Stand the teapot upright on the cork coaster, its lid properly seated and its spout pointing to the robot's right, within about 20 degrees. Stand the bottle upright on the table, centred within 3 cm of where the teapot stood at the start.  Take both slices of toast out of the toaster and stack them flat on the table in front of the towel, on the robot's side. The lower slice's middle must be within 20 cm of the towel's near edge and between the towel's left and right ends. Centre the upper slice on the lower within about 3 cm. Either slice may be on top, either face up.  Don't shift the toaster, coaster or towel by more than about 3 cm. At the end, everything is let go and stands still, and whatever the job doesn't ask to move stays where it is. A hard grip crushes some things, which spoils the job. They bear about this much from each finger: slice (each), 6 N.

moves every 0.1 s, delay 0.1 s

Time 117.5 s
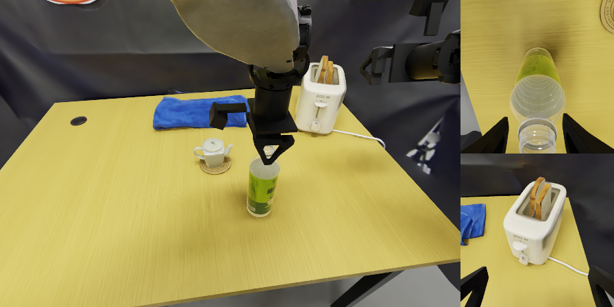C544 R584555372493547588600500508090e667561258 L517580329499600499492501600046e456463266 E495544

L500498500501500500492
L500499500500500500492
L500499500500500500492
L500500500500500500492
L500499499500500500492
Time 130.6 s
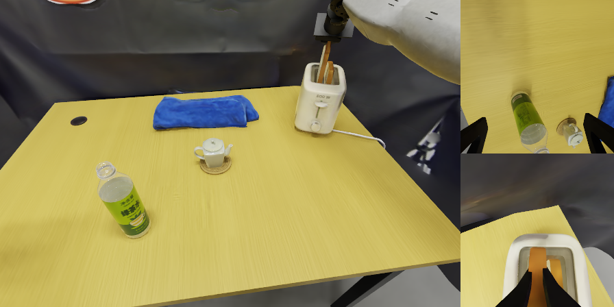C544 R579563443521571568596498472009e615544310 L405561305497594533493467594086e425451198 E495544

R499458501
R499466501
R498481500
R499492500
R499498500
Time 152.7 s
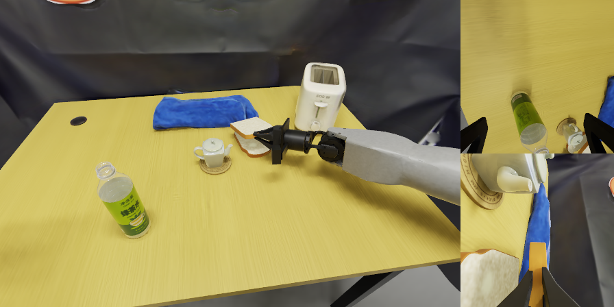C544 R514609382411518542491403522007e640577286 L401560307498594533494467594086e421450199 E495544

R499506500
R499505499
R500506500e498508498
R500508500e498509498
R500512499
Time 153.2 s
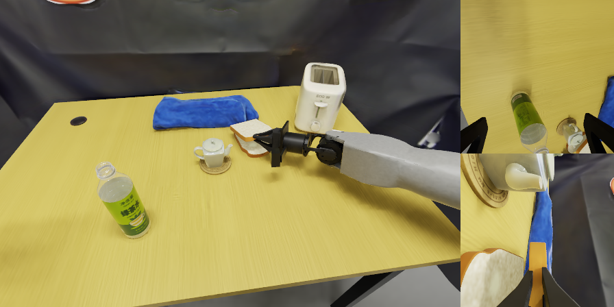C544 R514611383411517542491403521007e640579286 L401560307498594533494467594086e421450199 E495544

R499510498
R499504499
hold
hold
hold
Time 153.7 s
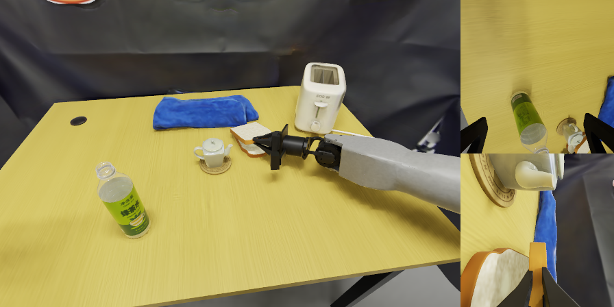C544 R514614383411517542491403522007e639581286 L401560307498594533494467594086e421450199 E495544

R500500500500500500527
R500500500500500500527
R500500500500500500514
hold
hold
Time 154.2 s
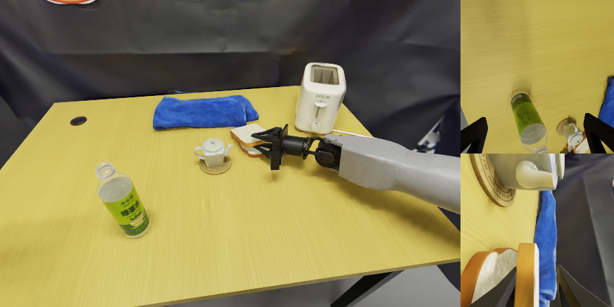C544 R514614383411517542491403522034e639581286 L401560307498594533494467594086e421450199 E495544

hold
R501500499499499497500
R502500498498499494500
R505499497497499489500
R507495497497499487500
R509492496497499487500
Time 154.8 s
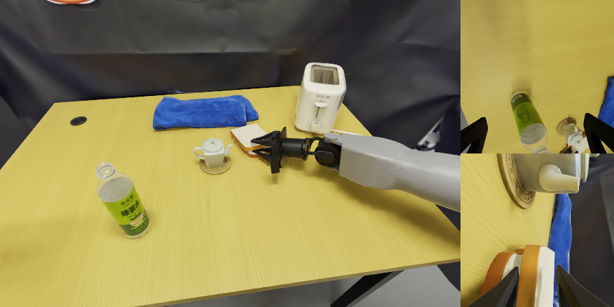C544 R514618380413529539480406526034e640579286 L401560307498594533494467594086e421450199 E495544

R511492497497500489500
R517492492499500494500
R522494486
R524484486e520495479
R522474489e519493481
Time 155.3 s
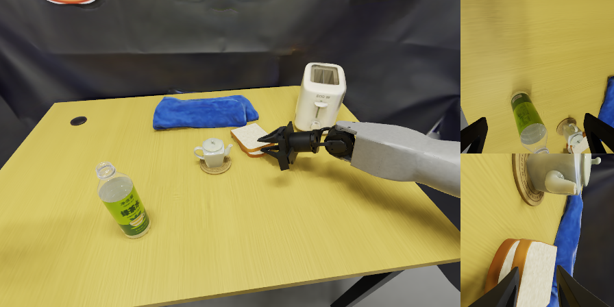C544 R520614377417541537468410528034e644573284 L401560307498594533494467594086e421450199 E495544

R521464493500501500514
R524460498500501500514
R530463502501501500524
R532467503501501500517
R533475501500500499525
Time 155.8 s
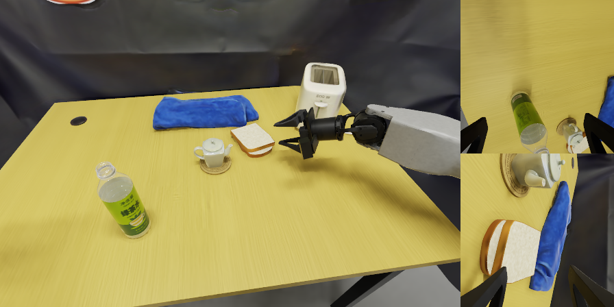C544 R531599374417541537469410529059e652569276 L401560307498594533494467594086e421450199 E495544

R532477500500500499517
R527479501501501500519
R524481501501501500511
R513487500500501500506
R505493500
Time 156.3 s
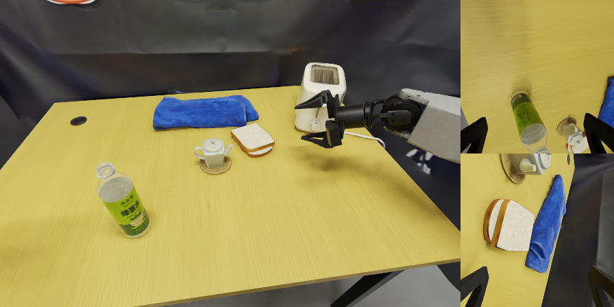C544 R543592374417541537468410529089e657564269 L401560307498594533494467594086e421450199 E495544

R501497499
R500497499
R500497500
R500497500
R500498500
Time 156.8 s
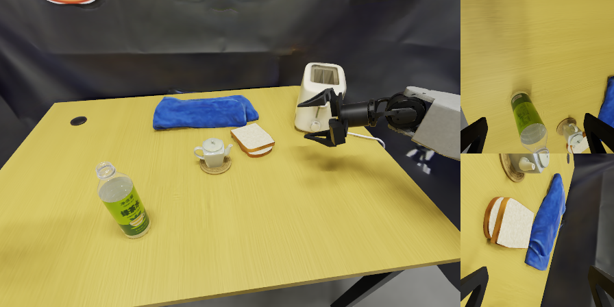C544 R545591374417541538468410529089e658564268 L401560307498594533494467594086e421450199 E495544

hold
hold
hold
hold
hold
